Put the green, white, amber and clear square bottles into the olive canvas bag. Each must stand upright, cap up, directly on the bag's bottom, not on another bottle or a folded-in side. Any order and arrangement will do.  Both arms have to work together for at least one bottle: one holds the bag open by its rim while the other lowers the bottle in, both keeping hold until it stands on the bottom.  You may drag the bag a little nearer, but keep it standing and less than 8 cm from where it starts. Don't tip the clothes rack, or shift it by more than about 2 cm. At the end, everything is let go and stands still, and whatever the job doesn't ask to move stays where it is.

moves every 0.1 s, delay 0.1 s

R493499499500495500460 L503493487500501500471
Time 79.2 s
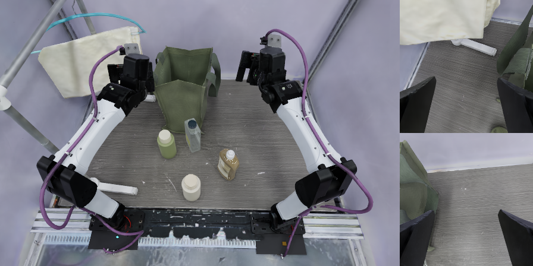C559 R548642403499536593599512497088 L439649395465539585594518530088

R485499497501490499460 L506486474500502499471
R485499497501490499470 L505484474500502499479
R482498496501488499500 L510483465502504498500
R478494496502486499500 L512486461503505497500
R474492495503483499500 L517491455503506496500
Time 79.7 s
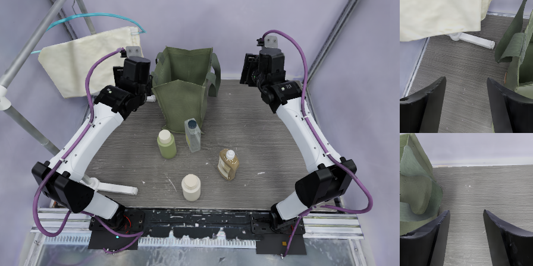C559 R544643402491538592599511505047 L442646387470541586595519524059

R477491496504485499500 L513494464503504497500
R473490495504483499500 L514497467503504496500
R470489495504481499500 L516501469502504497500
R470489495505481499500 L517504470502504497500
R464488494505478499500 L521502476502506497500
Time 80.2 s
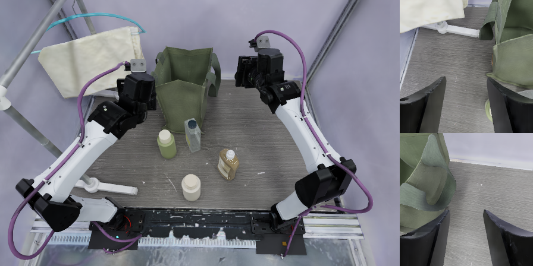C559 R536644400474538589597510524047 L452647373484542589598515511059

R460487495505475499500 L520501483503505496500
R455487495506472499500 L522503491503504496500
R452484495506470500500 L526506496503505495500
R451484493507470500500 L529507501504506494500
R450483493507469500500 L533509504504507493500
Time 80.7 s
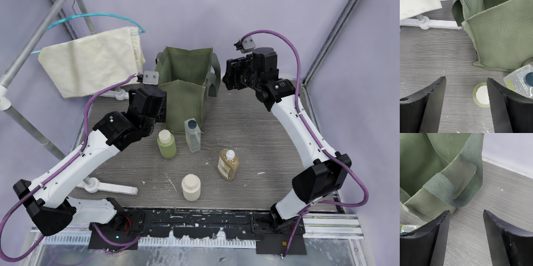C559 R523644399451538578586508550047 L461651368494543590599513501059

R450486492506469500500 L539513505504509492500
R449489493506468499500 L545515505504511491500
R451492493505469499500 L547519505504511491500
R452495492505470499500 L548520506504512491500
R463495492504476500500 L539513506504509491500
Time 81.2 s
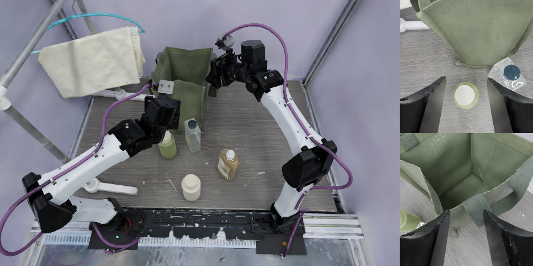C559 R506644400428537559565505576047 L474661367507543590599509488059

R467495491504479500500 L536512506504509492500
R471494491503481500500 L533510506504508492500
R472491493504482500500 L532512505504508493500
R474493493503484500500 L529512504504507495500
R482495492502488500500 L522505504504505496500
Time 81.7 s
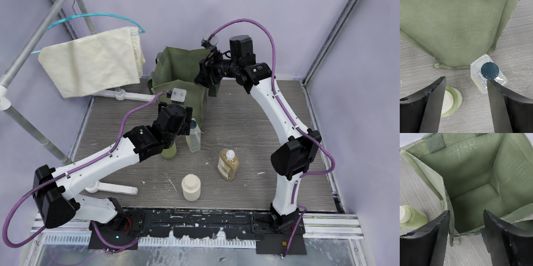C559 R496645400418536544548503588047 L484669368517543589598504479059

R485496491501489500500 L519502503504504496500
R487494492502490501500 L516500503504504496500
R486492493503490501500 L515503503503504496500
R486493493502491501500 L514505502503504497500
R486494493502492501500 L513504503502503498500
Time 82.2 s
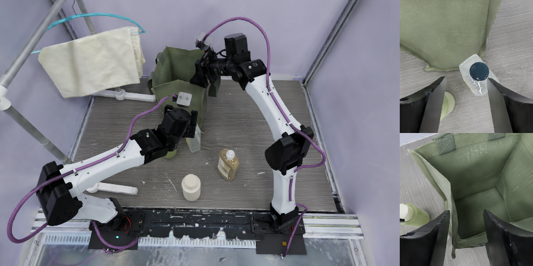C559 R493646400415537537541503591047 L488672368521541589597503475059

R487494493501492501500 L513503502503503498500
R488494493501492501500 L513502502503503498500
R489493494502493501500 L511501502503503497500
R492494493501494501500 L509499502502502498500
R494494492501495501500 L508497502502502498500
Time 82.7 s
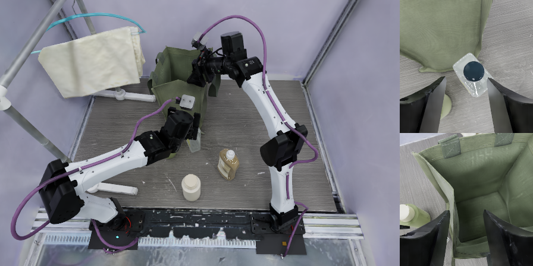C559 R490647400413537533536502593047 L491674368524541588596503473059

R494492493501496501500 L507496502502501498500
R495492494502496502500 L506495502503501498500
R495492494502496502500 L506495502503501498500
R495494495502497501500 L505495502502501498500
R497494497 L503498501
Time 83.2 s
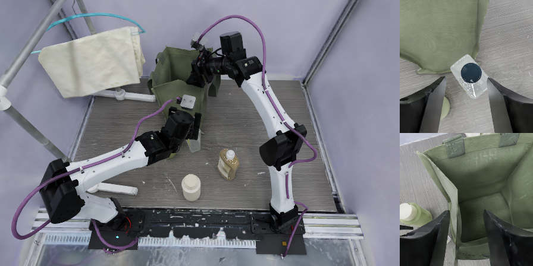C559 R489646399412537531534503594047 L492673368525539589596502472059

R498495498
R500497500
hold
R501502501
hold
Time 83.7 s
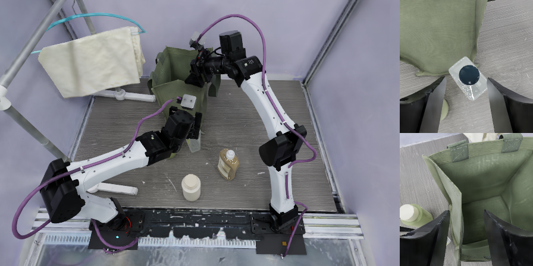C559 R489645398412536530533501595047 L492673369525539589596501472059

hold
R501502501
R501502501
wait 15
R499504495499500498500 L503510502
R498509490498501496500 L505518504
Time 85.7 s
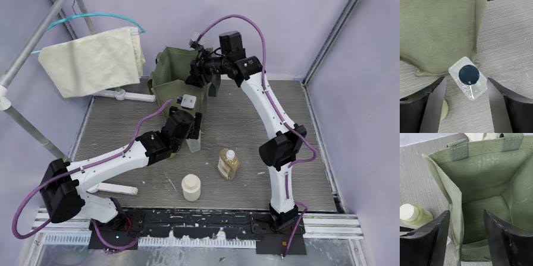C559 R489645398412536530533501594047 L492674369525539589596501472059

R499509490498501496500 L505518505
R497506490499500496500 L506515509
R497496491502499497500 L507507511503500497500
R497493494503499498500 L507503513504500496500
R497493495503499498500 L506503513503500496500
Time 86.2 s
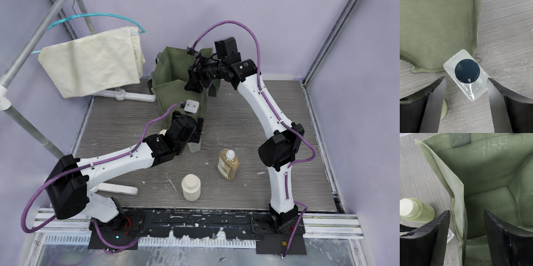C559 R488653397415543529534505594047 L494683369525542587596503471059

R496492496503499499500 L504500511503500497500
R495493497503499498500 L501498509502499497500
R494497498502499498500 L500498507
R493500499501499497500 L500497506
R493505499500499497500 L500497506
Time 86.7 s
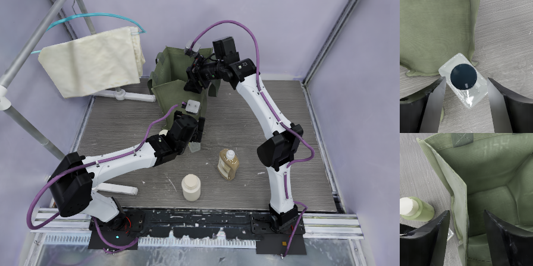C559 R487653396415545529534503594047 L495683371526540588596502471059

R494504500 L500497506
R496502498 L500497505
R497497498 L500497503
R497494498 L500497501
R497494498 L501497501
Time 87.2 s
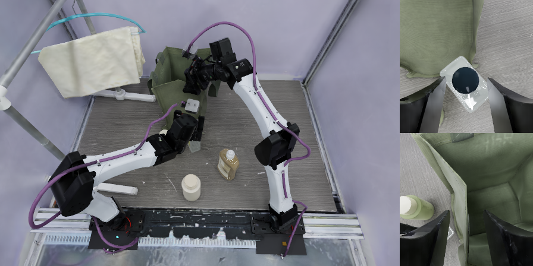C559 R486655397417547528534504594047 L495683372526539588596501472059

R497494498
R497494498
R498494499
R499497500
hold
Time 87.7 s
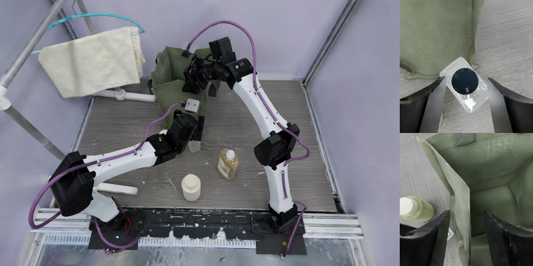C559 R485653396416546529533502594047 L495683372526539588596501472059

R500504501
R500504501
R500502501
hold
hold
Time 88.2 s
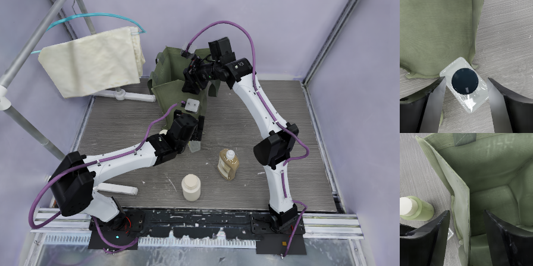C559 R485654396416547528533502594047 L495683372526539588596501472059

R501497500
R501498500
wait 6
R500499500501500500487 L500499500501500500460
R500499500501500500487 L500499500501500500460
R500499500500500500491 L500499500501500500460
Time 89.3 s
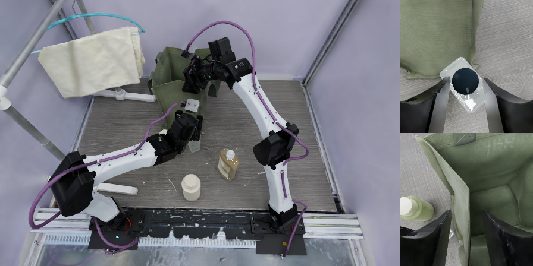C559 R485654396416547528533502594035 L495682372526538589596501471033

L499502499500500501468
R501498500 L499502499500500501468
R501498500 L499502498500500501468
R501498499 L499502499
R500498499 L499502499
R500498499 L499502499
R500498499 L499502499
R501498499 L497487496
R501498500 L494473493
R501498500 L494473493
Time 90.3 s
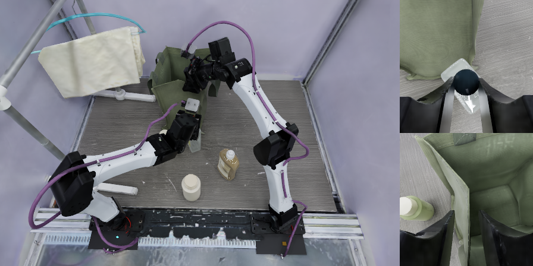C559 R485655396416547528533502594034 L495682372526539588596502471033

L491459492
L492445492502499497490
L495441494503499496490
L497428495506499492490
L500415497509500489490
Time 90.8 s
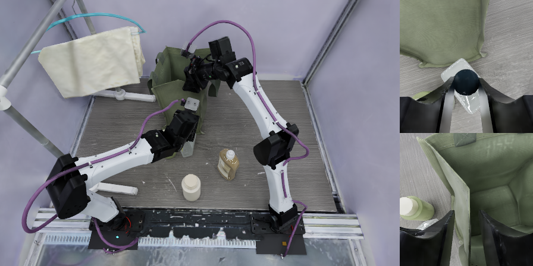C559 R485654396416547528533502594034 L490680368521549584595510471033

L502421499510499487490
L502428500510499487490
L500429497510499488490
L497425495508499489490
L499429496509499489490
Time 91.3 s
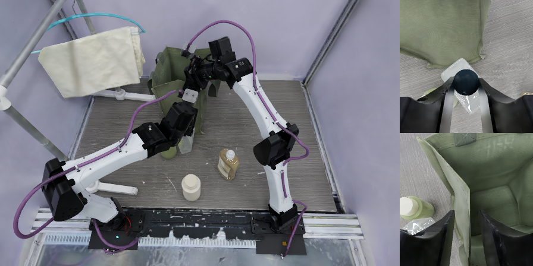C559 R485654396416547528533502594034 L489668367522550584595510470033

L499430498510499487490
R499501494504500499500 L496430495510499487490
R499500489507500499500 L491425490509499489490
R500500490507501499500 L493429492509499489490
R499489488509501501500 L493428492510499488490
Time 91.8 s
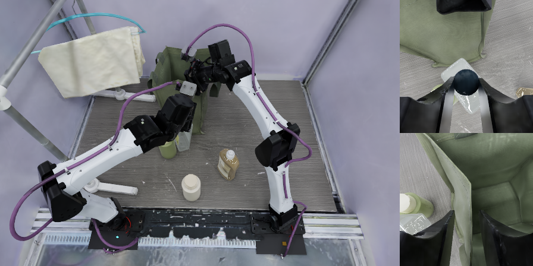C559 R486659394418550528533502594034 L488656365523549584595509469033

R498482487515500503500 L487431488509498489490
R500486482518500503500 L482429484508498490490
R500488478520500503500 L479423481509498489490
R498484486518500504500 L483431486510498488490
R498484489519500505500 L478434484510497488490
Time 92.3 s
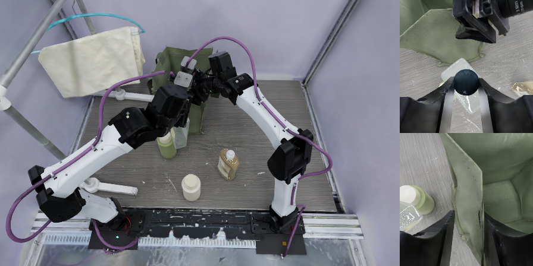C559 R487659385418547532531490594034 L485643360525548584594508467033

R500489491520501505500 L475436481509497490490
R503499484520500505500 L472433477508497490490
R501495486517500505500 L476436481509497489490
R500491487519499506500 L473437481509496489490
R500491488520499507500 L470440480508496490490
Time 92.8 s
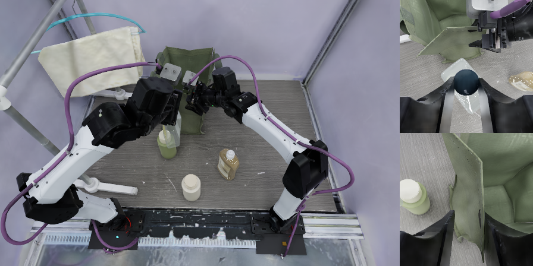C559 R488660380416538538531475592034 L479631353528547584593507465033

R502498483521499506500 L467438477508495491490
R500495487517499505500 L474448484508495490490
R500495484521499507500 L476454486507494491490
R502498481524498508500 L478461488505495493490
R505507472527497508500 L483465491505495493490
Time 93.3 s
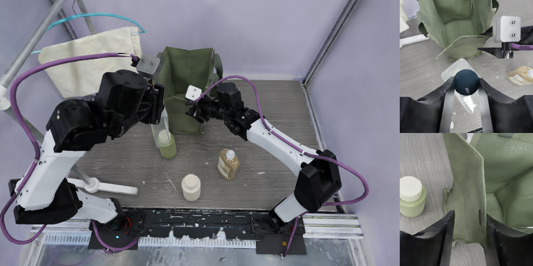C559 R489664372414528542529459587034 L471618346529546584593507464033

R504503472528496509500 L487469495506495492490
R502493481525497509500 L490478499506494492490
R502491486522498509500 L493481502506494493490
R502490488519499508500 L496479504507494491490
R502493486517499507500 L497477505507494490490
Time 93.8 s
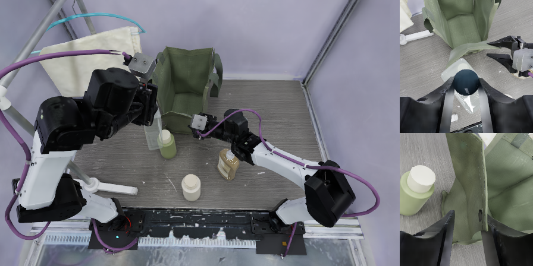C559 R491669364410514542527441576034 L468616343528546584593508464033

R502494486515498506500 L498478505507495490490
R502493489512499506500 L499480504507496491490
R502494490511499505500 L501486504505498494490
R502496489510499505500 L501491501503500496490
R502498488509499504500 L500495500
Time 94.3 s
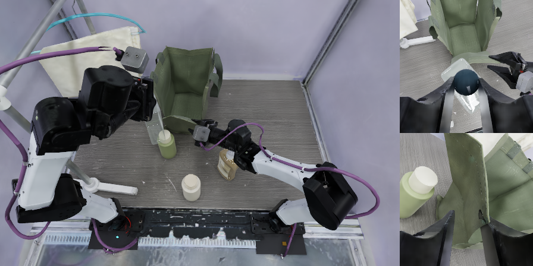C559 R491670360409506541527433569034 L468611345527539588595503469034

R503499488509499504500 L499498499
R503497490507499504500 L499499498
R502496492506500503500 L499500498
R502495494504500503500 L499501498
R502496494503500503500 L501503500
